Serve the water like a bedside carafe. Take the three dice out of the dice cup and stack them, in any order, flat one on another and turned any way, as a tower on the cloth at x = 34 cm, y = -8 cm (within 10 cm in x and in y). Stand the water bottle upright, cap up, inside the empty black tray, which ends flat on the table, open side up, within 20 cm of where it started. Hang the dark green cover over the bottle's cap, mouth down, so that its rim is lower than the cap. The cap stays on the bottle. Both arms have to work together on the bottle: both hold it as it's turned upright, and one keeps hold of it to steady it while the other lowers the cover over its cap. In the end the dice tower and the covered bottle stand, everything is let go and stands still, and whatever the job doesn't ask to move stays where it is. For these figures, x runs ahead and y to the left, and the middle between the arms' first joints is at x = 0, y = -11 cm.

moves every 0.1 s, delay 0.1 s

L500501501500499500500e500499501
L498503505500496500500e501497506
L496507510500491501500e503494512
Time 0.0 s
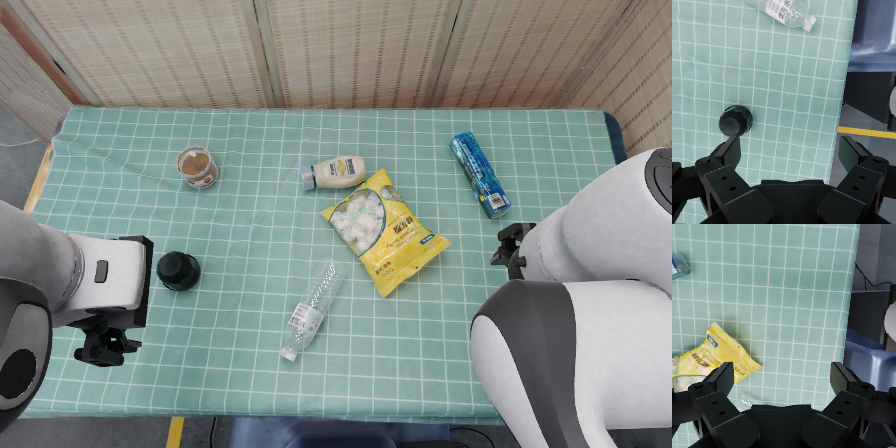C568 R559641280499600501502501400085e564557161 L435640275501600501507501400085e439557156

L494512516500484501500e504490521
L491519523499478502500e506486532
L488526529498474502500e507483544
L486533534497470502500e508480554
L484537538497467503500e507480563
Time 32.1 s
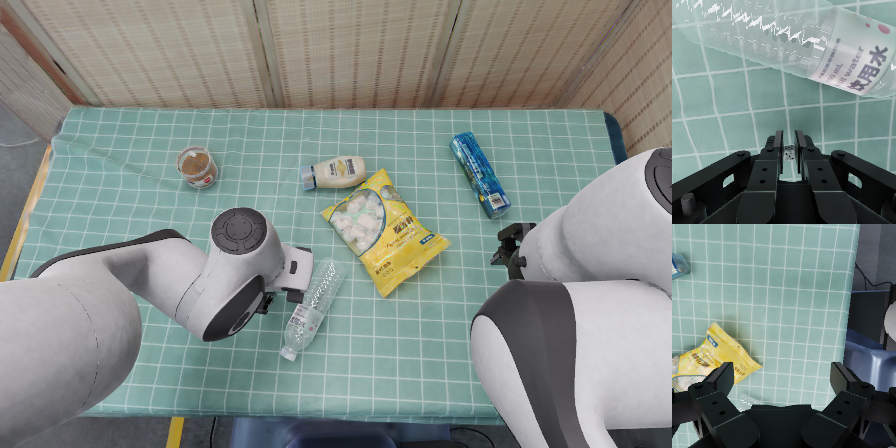C568 R559641280499600501502501400085e564557161 L469705297497600500485500401011e437557228

L509520506500500496490
L510519507500500496490
L510518507500500496490
L510517507500500496490
L510514507500501497490
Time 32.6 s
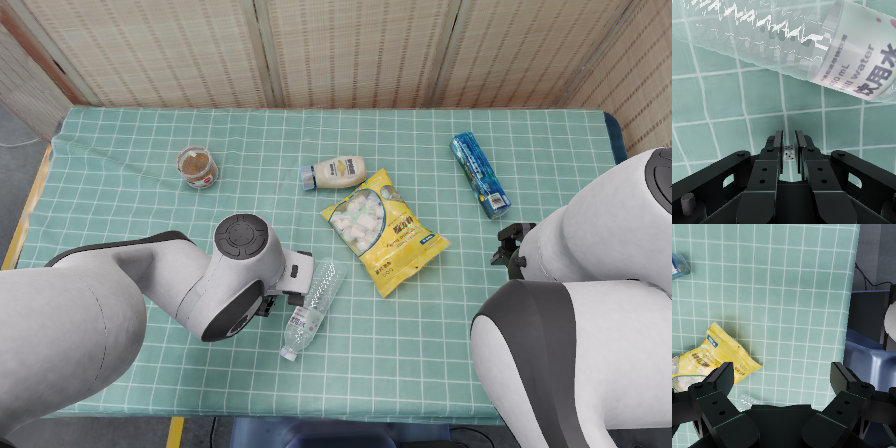C568 R559641280499600501502501400085e564557161 L469709297497600500485499401011e437559232

L510511507500501497490
L510509507500500497490
L509508506500500497490
L508508506500500497490
L507508505500500497490
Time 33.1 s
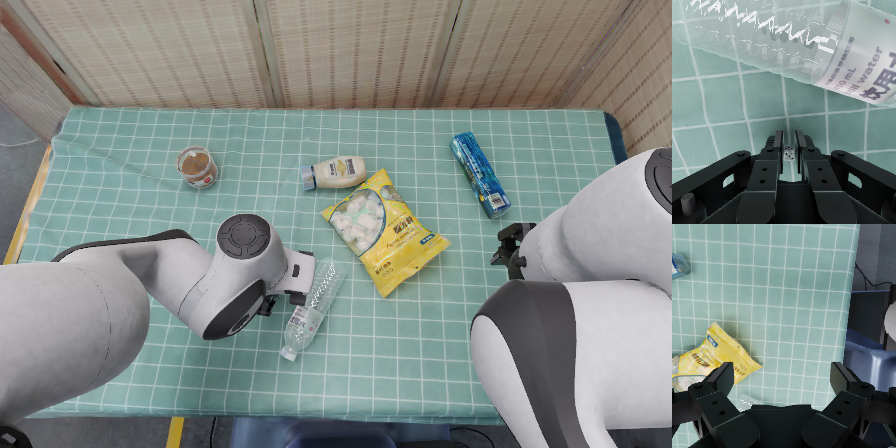C568 R559641280499600501502501400085e564557161 L470710297498600500485500401010e436560233

L506507504
L503505502
L501501501
hold
hold
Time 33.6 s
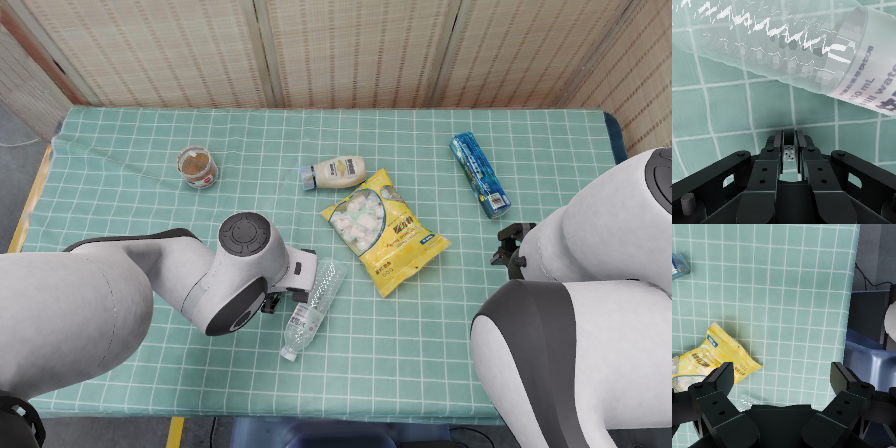C568 R559641280499600501502501400085e564557161 L472713299500600500485500401010e436562237

hold
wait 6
L499498499500500500540
L499498499500500500540
L499498499500500500540
L499498499500500500540
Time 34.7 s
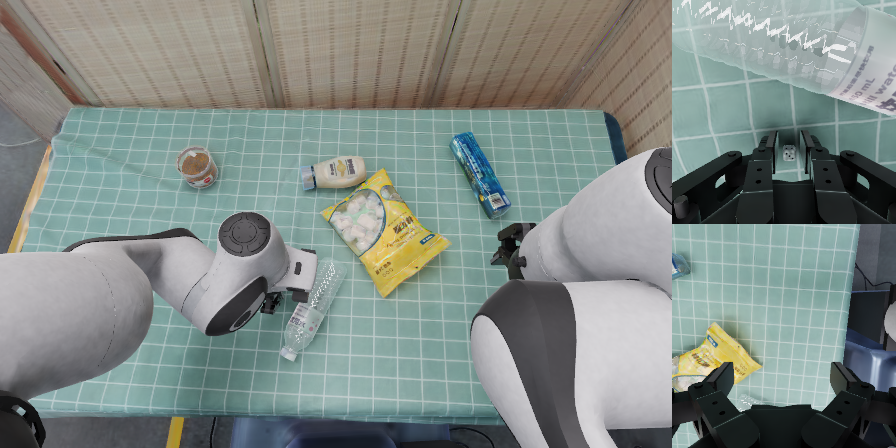C568 R559641280499600501502501400085e564557161 L472713299500600500485500401027e436562236

L499494499500500500540
L499490499500500500540
L496479500500500500528
L493468500500500500516
L479467501500504501500
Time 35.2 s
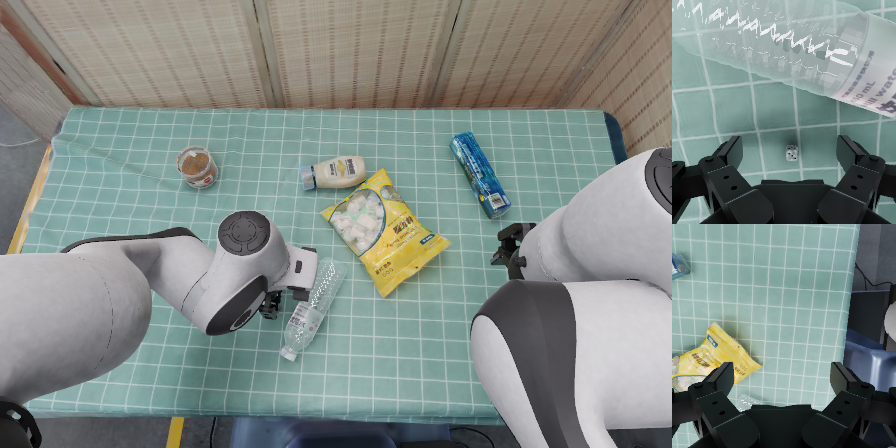C568 R559641280499600501502501400085e564557161 L472711300501600500485501401083e435561235

L465470501500507501500
L455479501500512501500
L451488501499515501500
L452494502499518500500
L455497502499519499500
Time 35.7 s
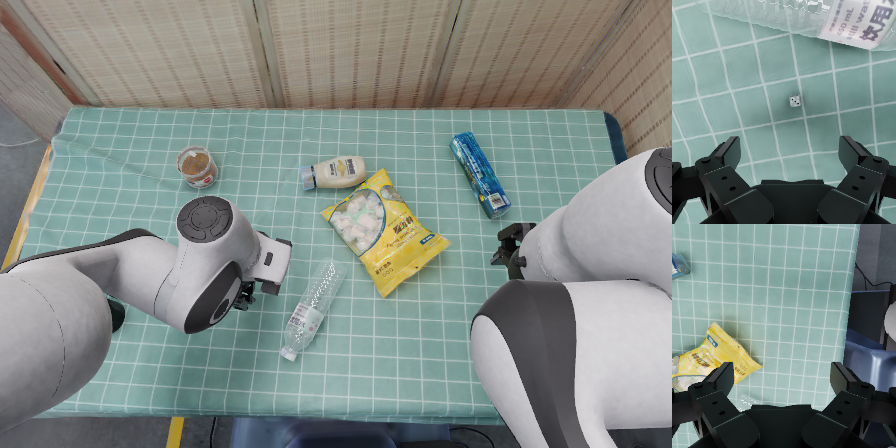C568 R559641280499600501502501400085e564557161 L459703303500600503474503404085e433556227

L458498504499519499500
L459497505500519498500
L460497506500519498500
L461497507501520498500
L461497509501520498500
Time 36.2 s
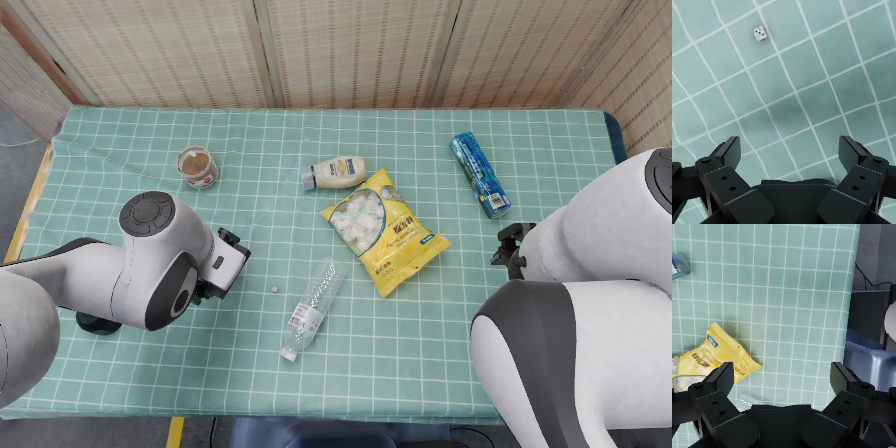C568 R559641280499600501502501400085e564557161 L441702304501600502451502413085e428556225

L462497511501520497500
L462497512501519497500
L462498513501519496500
L463501514500519496500
L466504514500519495500
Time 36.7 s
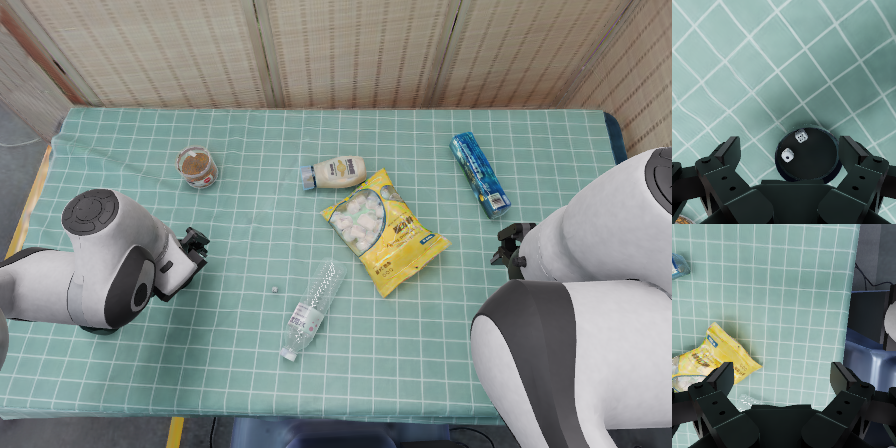C568 R559641280499600501502501400085e564557161 L424701306500600505432504427085e422556224

L479506511499514495500
L486515509498511495500
L493521507498509495500
L494524507498508495500
L493523506498507496500
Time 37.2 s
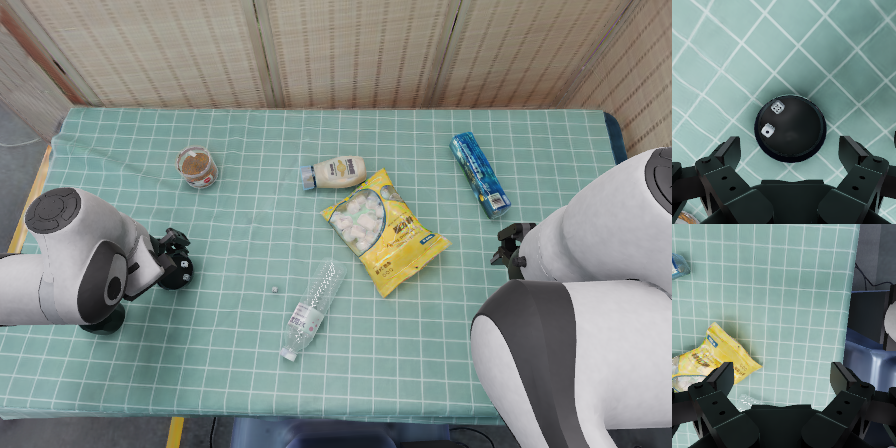C568 R559641280499600501502501400085e564557161 L414702308503600505422505438085e417558224

L494523506499505497500
L496521506499504498500
L498520506500503498500
L500518506500502498500
L502515507
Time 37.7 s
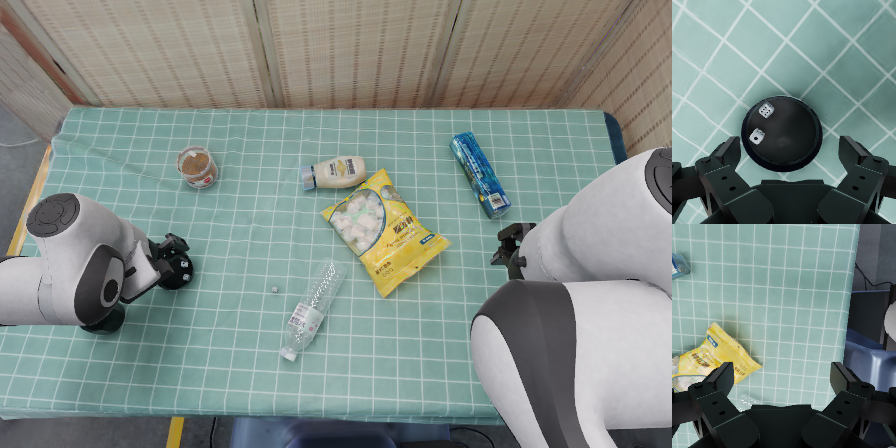C568 R559641280499600501502501400085e564557161 L412707307504600504420506440085e412561227

L502515506
L502515506
L502515506
L502513506
L502511507
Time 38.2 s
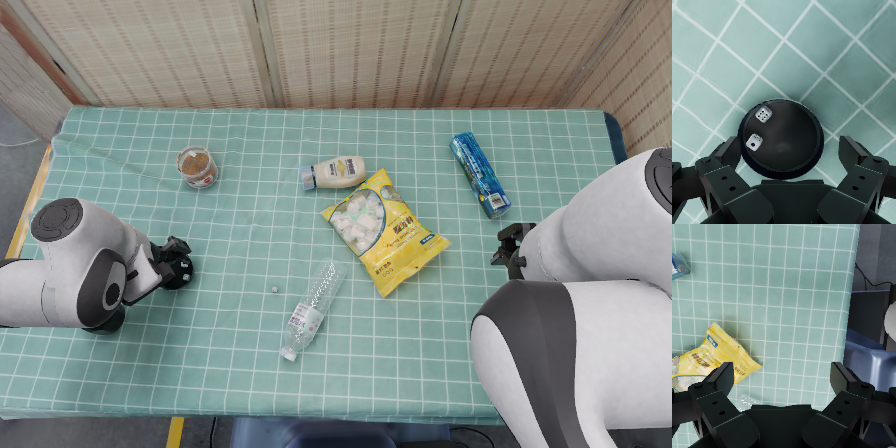C568 R559641280499600501502501400085e564557161 L412710307505600504419506442085e411562229

L501510507
L501509507
L501508506
L501506505
L501503503
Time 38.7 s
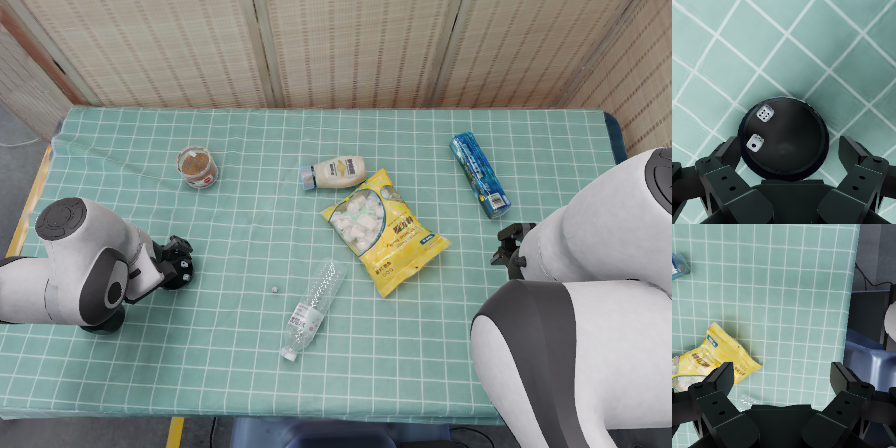C568 R559641280499600501502501400085e564557161 L412712308505600504419507442085e410564231

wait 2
L499498499
L499498498
L499498498
L499498498
L499498498
L499498498
L499498498
L499498498
L499497498500500501462
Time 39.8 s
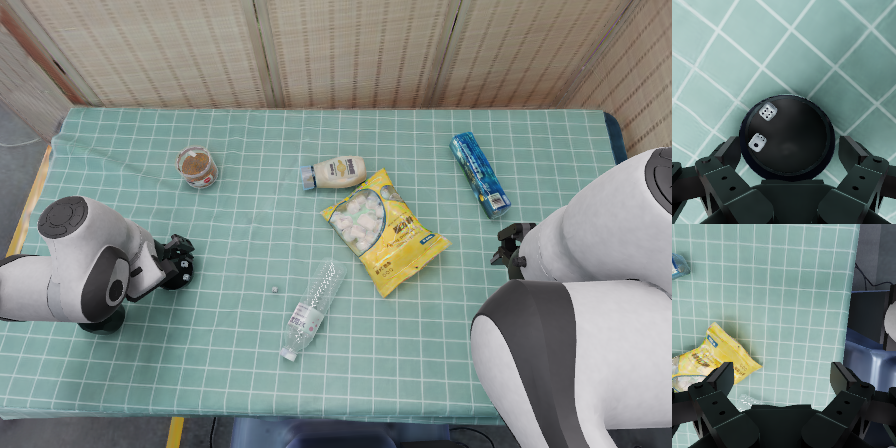C568 R559641280499600501502501400085e564557161 L413713309506600504419507441085e409565232

L500497498500500501462
L500497498500500501463
L499498496499500500478
L500497496499500500493
L500497496
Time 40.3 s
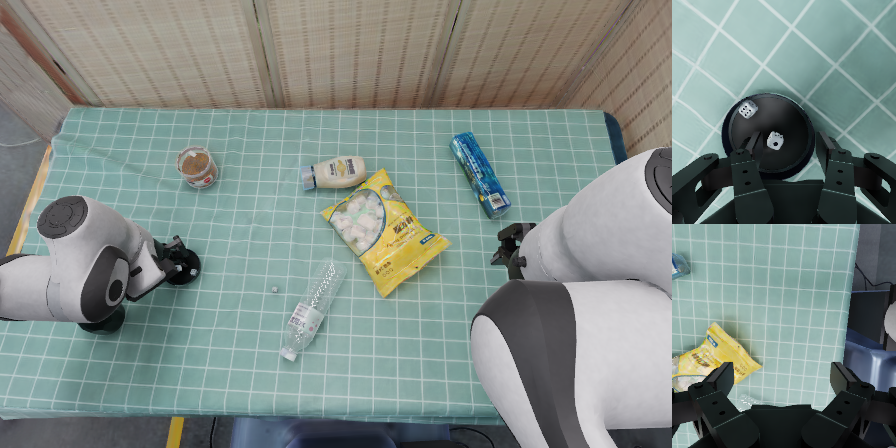C568 R559641280499600501502501400085e564557161 L413713310506600504419507441047e409565232

L500490496
L500484496
L500478496
L500474495
L505479497498500500500
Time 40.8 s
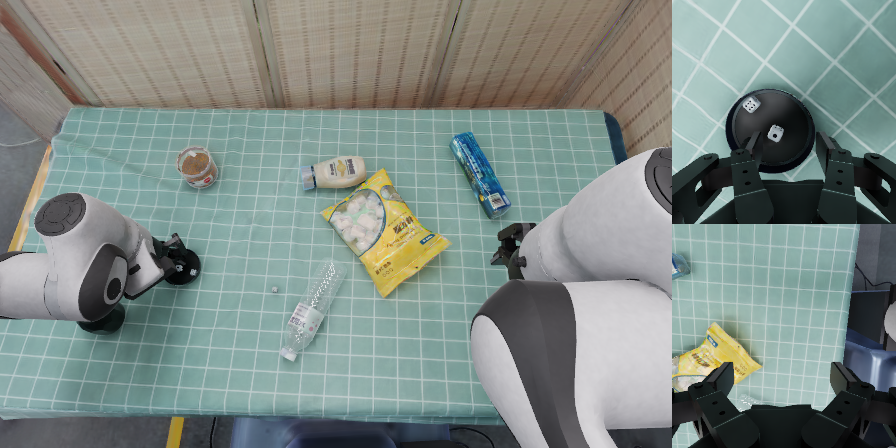C568 R559641280499600501502501400085e564557161 L412710311505600505419507441047e410564231

L509486498497501501500
L510492498497501500500
L512497499496500500500
L512498501496499500500
L512498504497499501500
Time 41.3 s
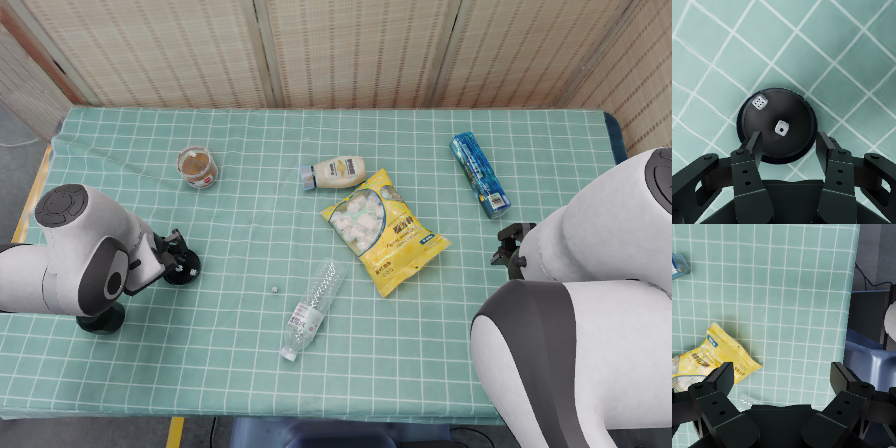C568 R559641280499600501502501400085e564557161 L414707311503600504419505442047e413562229

L508497505
L505500504497500502500
L502503503497500502500
L502506503496500503500
L502506503497500502500
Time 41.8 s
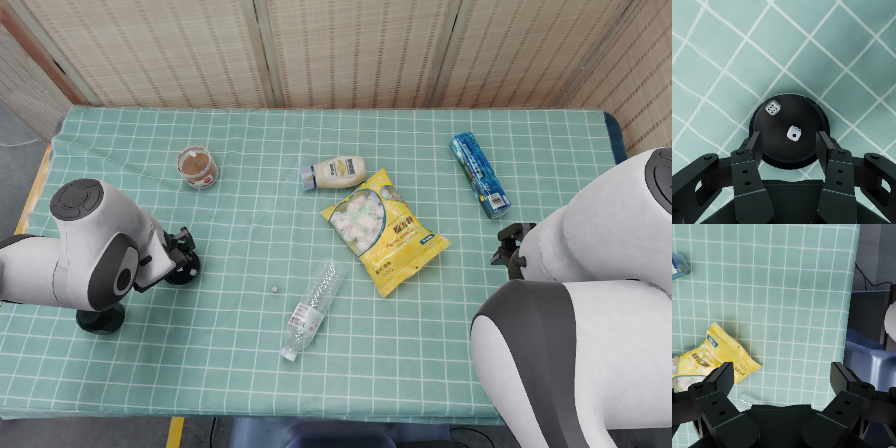C568 R559641280499600501502501400085e564557161 L417707312501600502419502442047e414562230

L502505503
L501504503
L500504503
L499504503
L500504503
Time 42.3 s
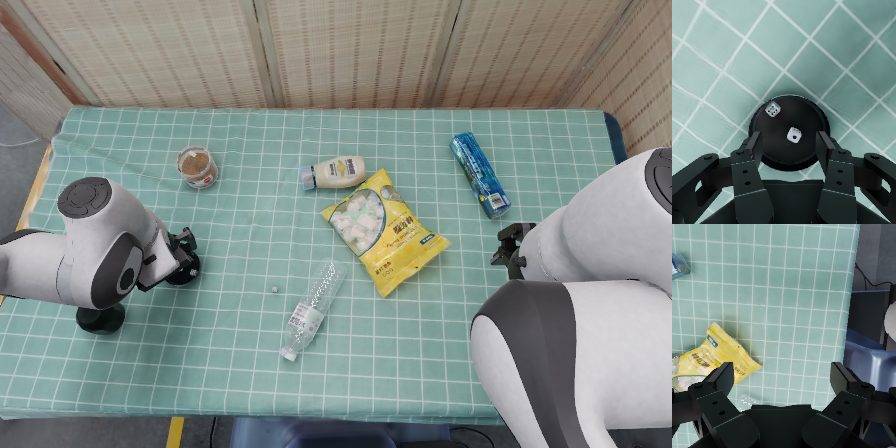C568 R559641280499600501502501400085e564557161 L417707311499600501419500442047e415562231

L502504503
L503505503
L502504502
L501502501
hold
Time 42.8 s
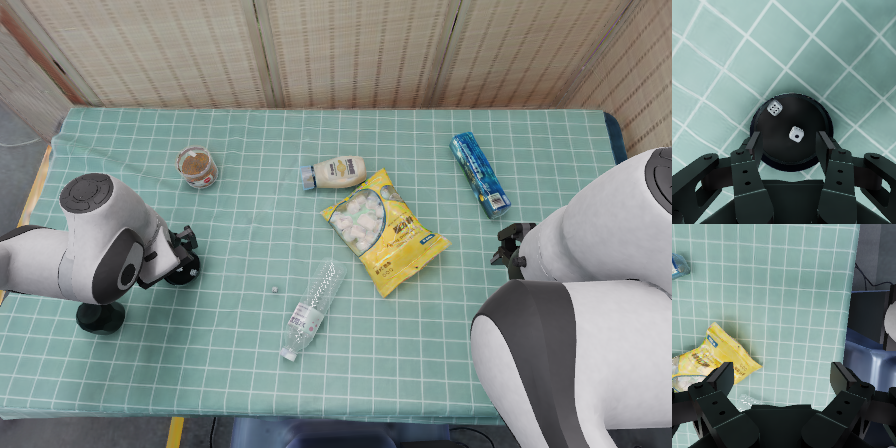C568 R559641280499600501502501400085e564557161 L417708312500600500419500442047e414563232

hold
L499498499
L499498499
L499498499
L499498499
L499498499
L499498499
L499498499
L496498497500505500481
L494498495500510500481
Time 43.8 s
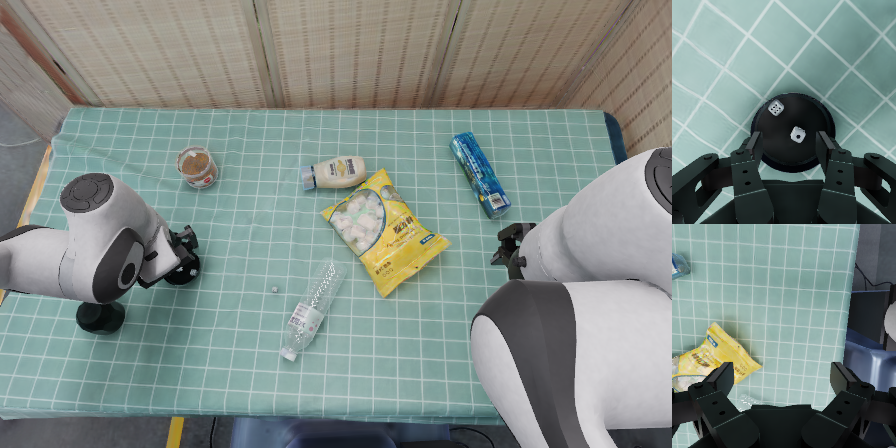C568 R559641280499600501502501400085e564557161 L417708313500600500419500442047e414563232

L493498495500510500482
L494498495500513500500
L497498496500515500500
L500498496500518499500
L501498496500519499500
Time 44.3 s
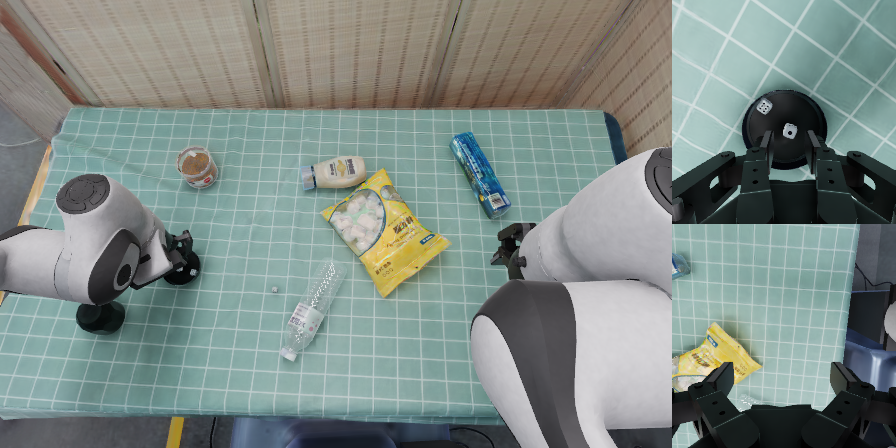C568 R559641280499600501502501400085e564557161 L415708312499600500412499453029e413563232

L502501496500514499500
L501505496500509499500
L502508495500505499500
L503510495500504498500
L503511495500503498500
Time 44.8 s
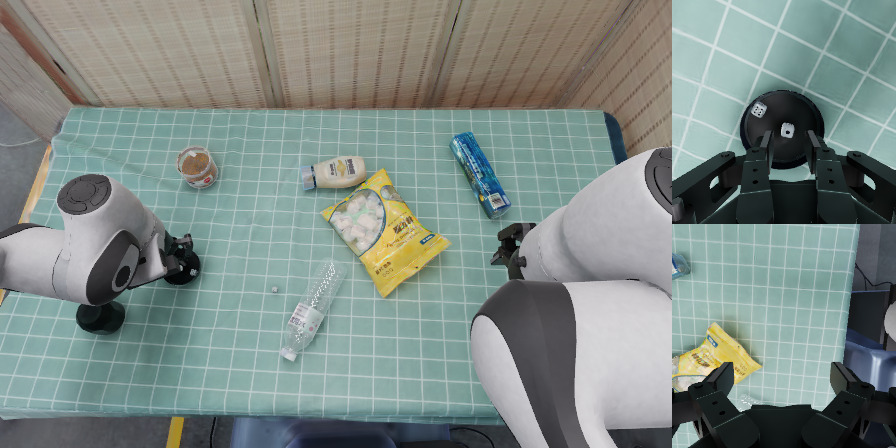C568 R559641280499600501502501400085e564557161 L415708312498600500407498464029e413563231

L503512496500502497500
L502510497500502497500
L503509499
L503507500
L502506500
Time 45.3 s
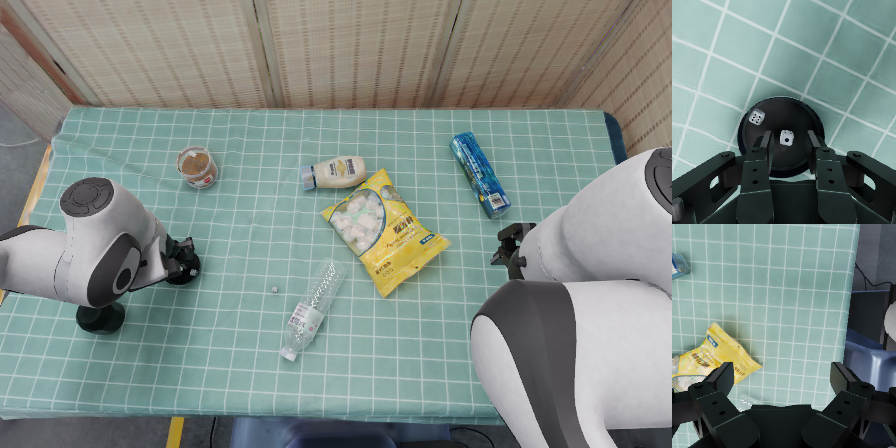C568 R559641280499600501502501400085e564557161 L415710311498600499407498465029e412564232

L502506500
L502506500
L502505501
L501504500
L500503500
hold
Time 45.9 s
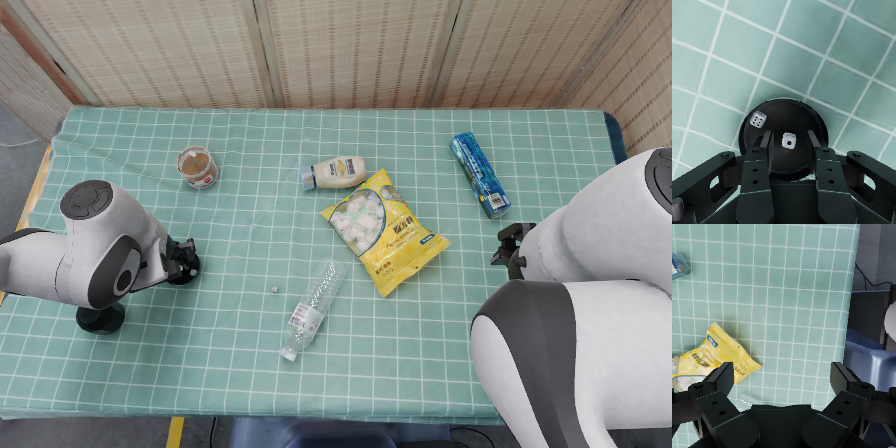C568 R559641280499600501502501400085e564557161 L416711311500600499406500466029e411565233

hold
hold
L501498500
L501498500
L501498500
L501498500
L501498500
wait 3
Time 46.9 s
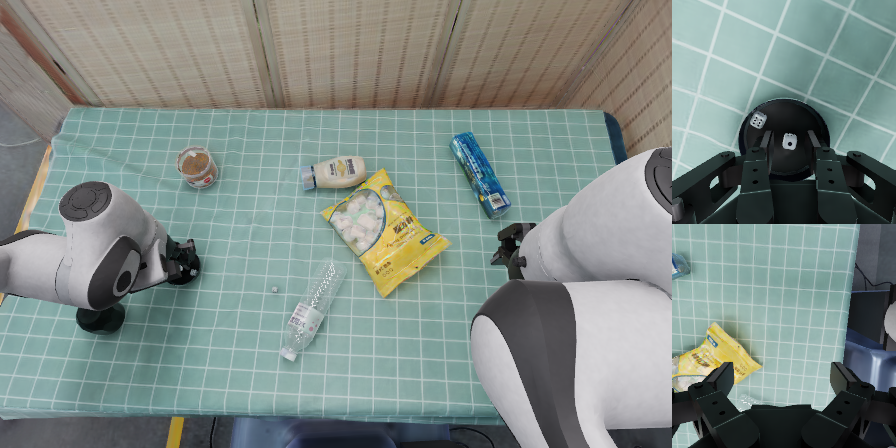C568 R559641280499600501502501400085e564557161 L416712311501600500406501466029e410565233

hold
hold
L499499499500499501472
L499499499500499501472
L499499499500499501472
L499499499500499501487
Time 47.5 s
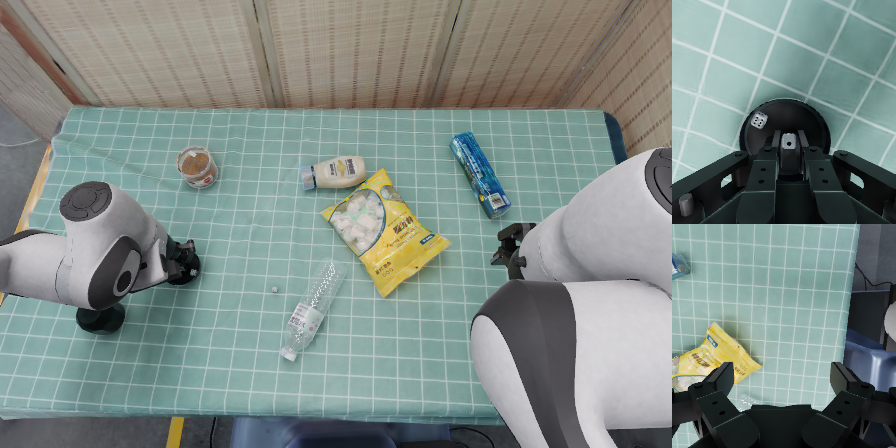C568 R559641280499600501502501400085e564557161 L416711311501600500406501466012e410565233

L499499499500499501490
L499499499500499501490
L499496499500499501490
L499492499
L500484499
L501478498
L509472495499493500490
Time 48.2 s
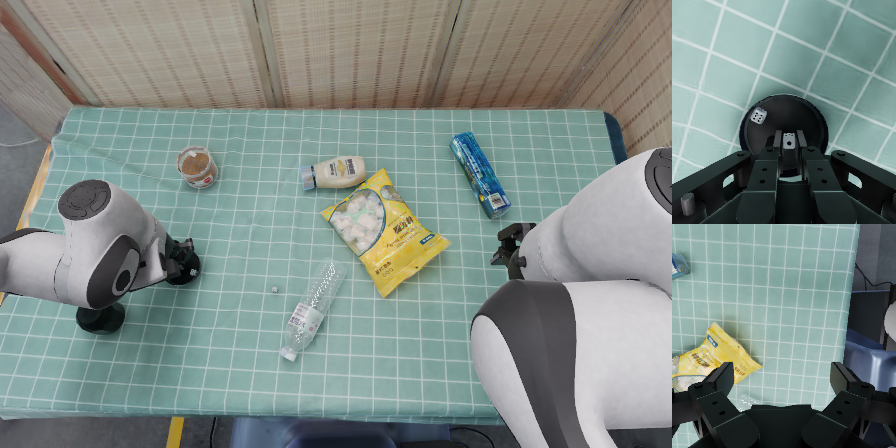C568 R559641280499600501502501400085e564557161 L416710312500600501406500467011e411564232

L516468491499487499490
L525475486498481499490
L532482483498476499490
L536490481498473499490
L539495482498472499490
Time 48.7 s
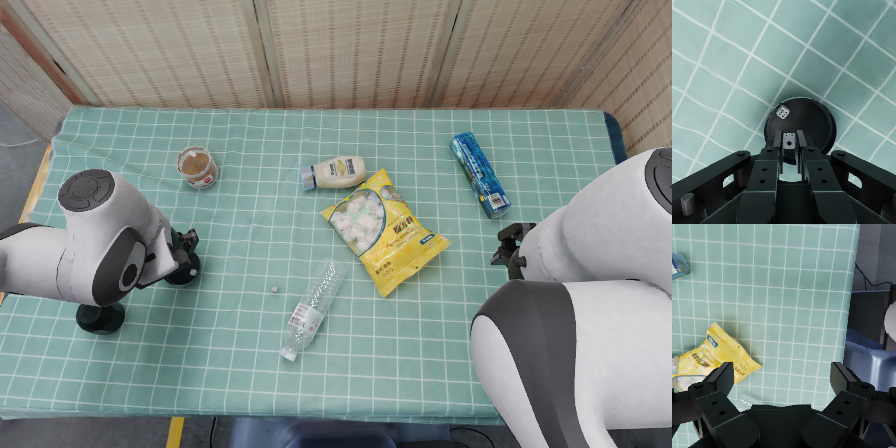C568 R559641280499600501502501400085e564557161 L422701311499600501413500450011e418559227

L541497484499472499490
L541498486499472498490
L541498487500472498490
L539497487500472498490
L539497488501471498490
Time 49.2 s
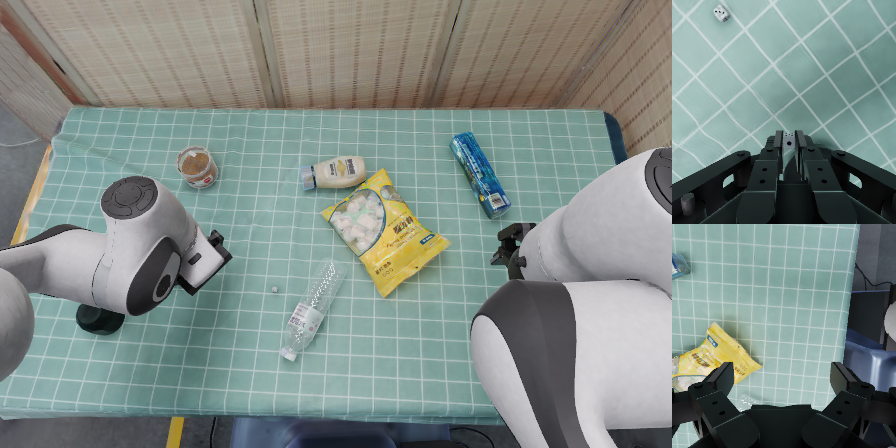C568 R559641280499600501502501400085e564557161 L437701307499600499435499424011e425557226

L538497488501471499490
L538497488501471499490
L538497488500471499490
L537497488500471498490
L536497488501472498490
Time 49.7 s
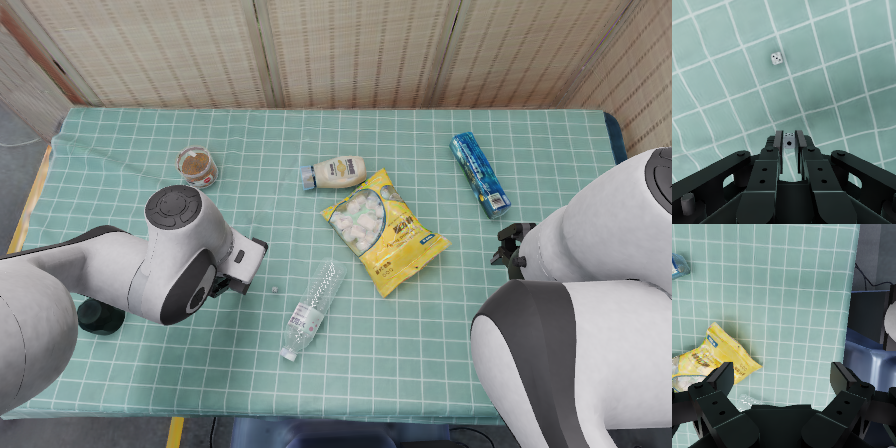C568 R559641280499600501502501400085e564557161 L451701303499600499466499406011e431556226

L525497491501480499490
L522500492500486499490
L520502493500489499490
L520503494500491498490
L518504494500493498490
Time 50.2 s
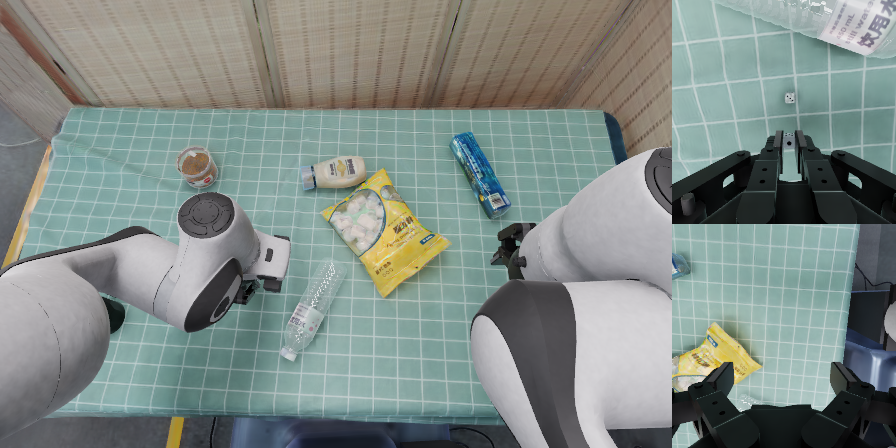C568 R559641280499600501502501400085e564557161 L461701301499600500487499401011e434556225

L514507496500495498490
L510510497500497498490
L507512498
L507514499
L508516500
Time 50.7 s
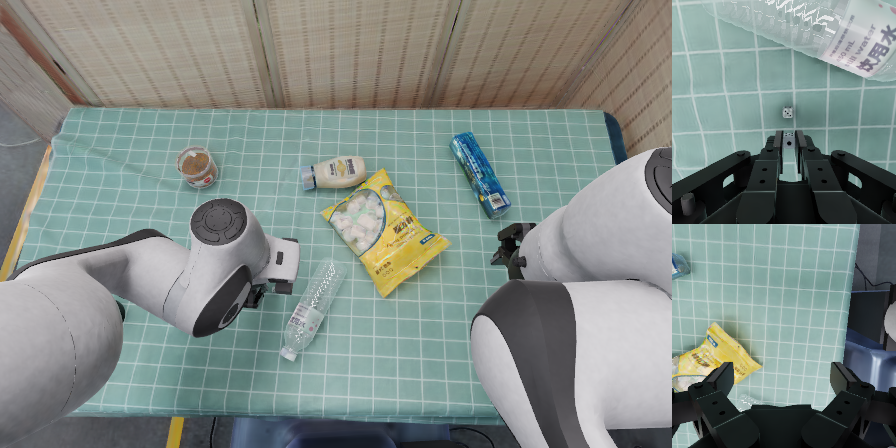C568 R559641280499600501502501400085e564557161 L464702299498600500491500400011e436556226

L509518500
L509517500
L509515501499499497490
L508512501499499497490
L507510502
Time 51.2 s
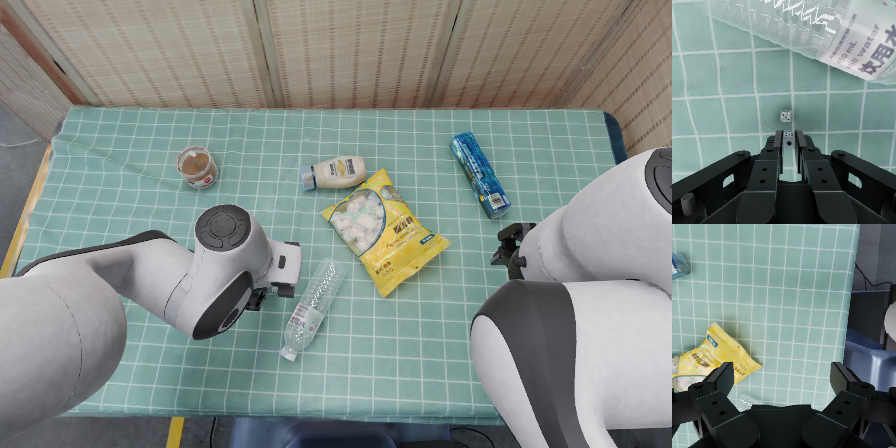C568 R559641280499600501502501400085e564557161 L465704299498600501491501400011e436557228

L507509502
L507509502
L506509502
L505507502
L503504503
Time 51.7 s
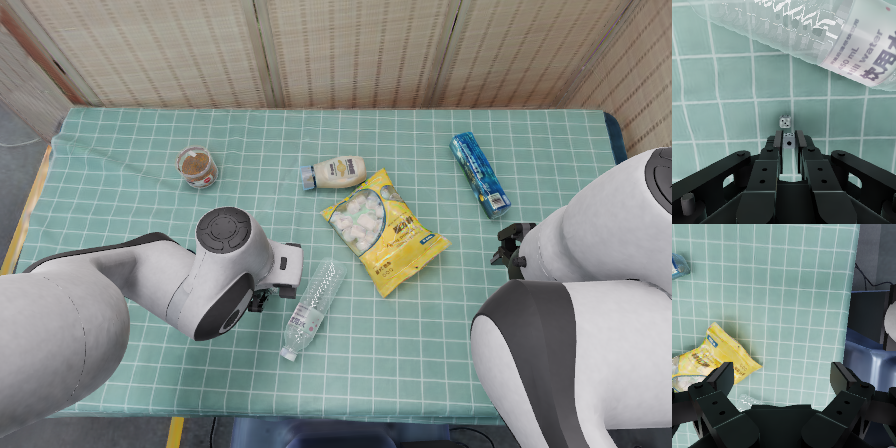C568 R559641280499600501502501400085e564557161 L466706298500600500492500400011e435557229

L501501504
L500499503
L499498502
L499498500
L499498499
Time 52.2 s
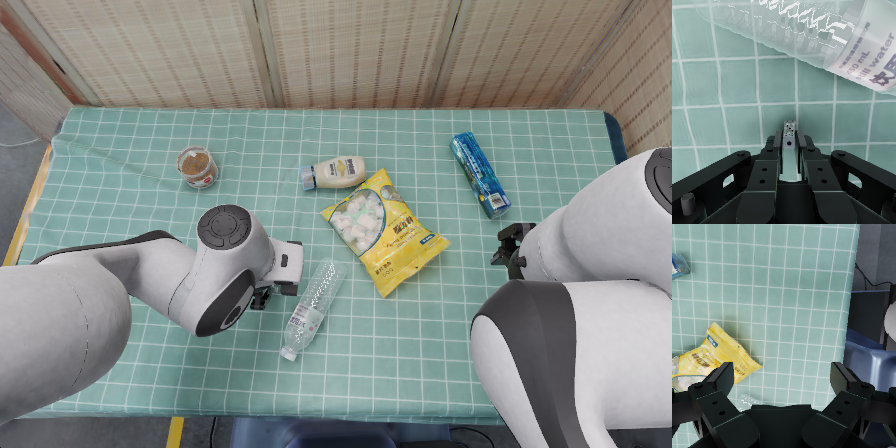C568 R559641280499600501502501400085e564557161 L467707300501600500492500400011e434558231

L499498498
L499498498
L499498498
L499498498
L499498498
L499498498
L499498498
L501499498
L502500498
L503502498
L503503498
L502505498
L501507498
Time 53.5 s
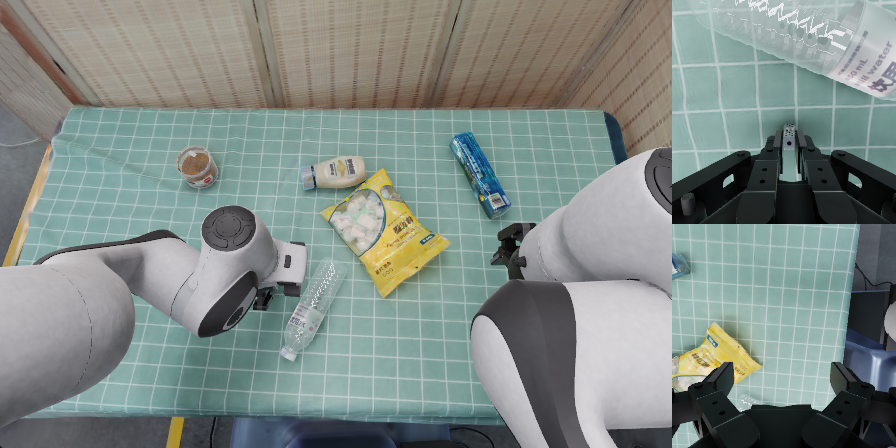C568 R559641280499600501502501400085e564557161 L468707299501600500492500400011e435558231

L499507499
L499507499
L500507499
L500506499
L501506499
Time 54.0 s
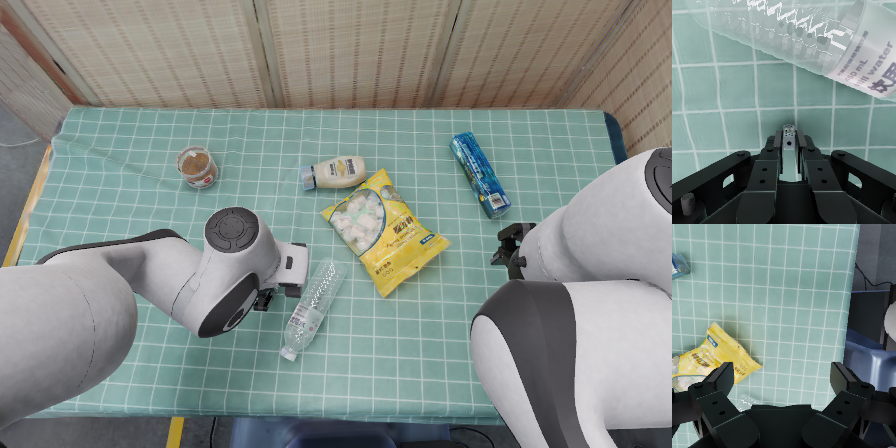C568 R559641280499600501502501400085e564557161 L468708299500600501491501400011e435559232

L501506499
L501506500
L501505500
L502503501
L502501502
L501500503
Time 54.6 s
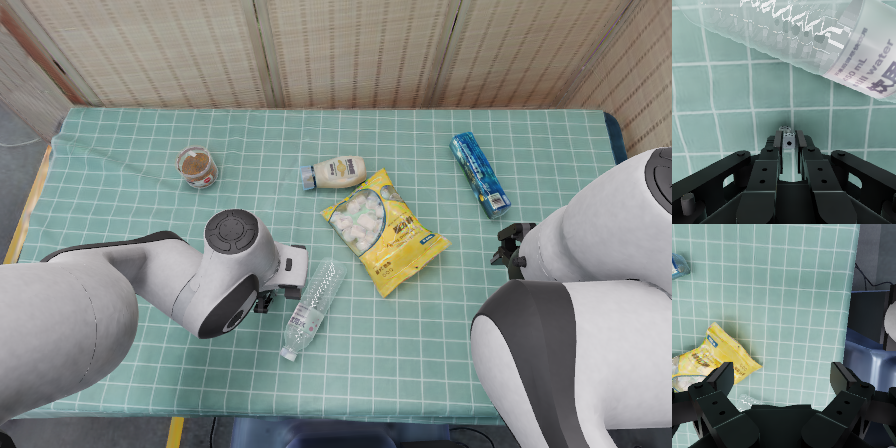C568 R559641280499600501502501400085e564557161 L468709298500600500492500400011e435559233

L501499503
L500499503
L500499502
hold
hold
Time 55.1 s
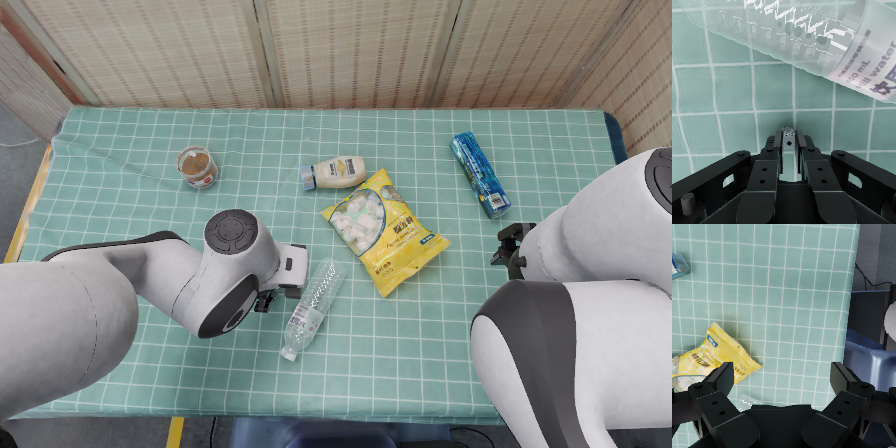C568 R559641280499600501502501400085e564557161 L468709299501600500492500400011e435559233

hold
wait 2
L500500500499500501540
L500500500499500501540
L500500500499500501540
L499500499499500501540
